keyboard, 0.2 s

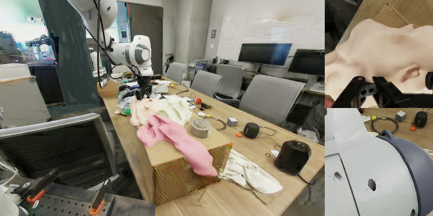R -98 332 716, 0 100 -2, 43 2 90, 58. Camera 643, 0 45 89, 100 -1 0

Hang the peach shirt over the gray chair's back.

> x41
